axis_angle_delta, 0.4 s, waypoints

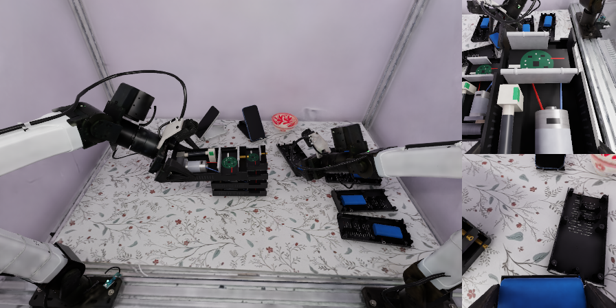R 376 -211 98, 61 44 -65, 57 -82 -2, 73. L 215 115 250, 4 -83 -56, -100 -1 -6, 84. Camera -186 2 643, 74 4 -67, 4 -100 -1

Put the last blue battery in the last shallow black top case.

right position: 6.9 -0.8 0.0; rotation: 0.07 -0.15 -0.99 12.7; gripper: 5.7
left position: 4.9 -2.5 1.5; rotation: -0.78 -0.59 -0.23 5.0; gripper: 7.1
